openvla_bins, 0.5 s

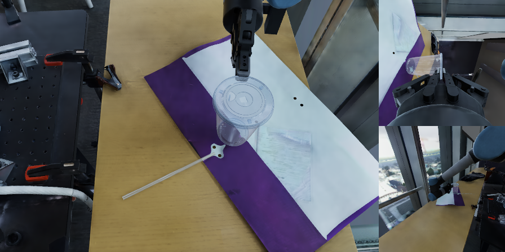R 91 -98 520, -8 88 -46, 2 -46 -89, 7. Camera 555, 2 -46 -89

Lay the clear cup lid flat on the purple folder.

94 130 131 128 129 130 0
